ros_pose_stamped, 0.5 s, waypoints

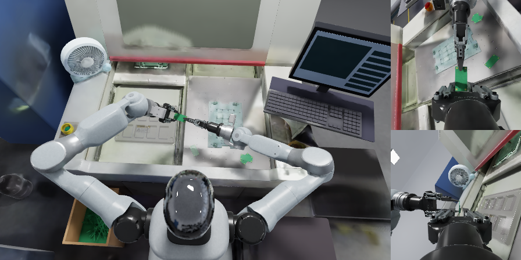R 514 48 266, 34 94 -8, 45 -24 -86, 21. L 524 93 269, 33 -49 -81, -83 26 -50, 33. Camera -104 -18 1301, 47 1 -88, 4 -100 1
right_pose: {position: {x: 0.5140, y: 0.0478, z: 0.2662}, orientation: {x: -0.732, y: -0.063, z: -0.287, w: 0.614}}
right_gripper: {position: 0.0208}
left_pose: {position: {x: 0.5244, y: 0.0928, z: 0.2691}, orientation: {x: -0.522, y: 0.795, z: -0.310, w: 0.003}}
left_gripper: {position: 0.0328}

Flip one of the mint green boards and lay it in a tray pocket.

right_pose: {position: {x: 0.5142, y: 0.0497, z: 0.2658}, orientation: {x: -0.734, y: -0.062, z: -0.289, w: 0.611}}
right_gripper: {position: 0.0000}
left_pose: {position: {x: 0.5242, y: 0.0928, z: 0.2690}, orientation: {x: -0.522, y: 0.795, z: -0.309, w: 0.003}}
left_gripper: {position: 0.0000}
